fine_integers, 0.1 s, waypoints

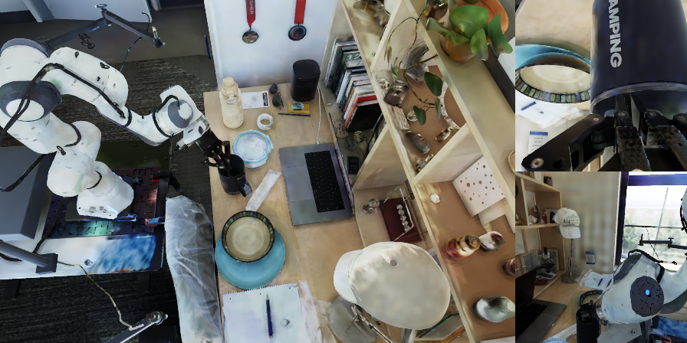R 469 21 179, 48 -53 -70, 72 69 -2, 10. Camera 543 -564 1273, 3 46 -89, 100 -7 0
46872,2069,17915,9300,21937,-4170,1024

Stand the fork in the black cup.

48641,1485,17548,9510,21439,-4150,14
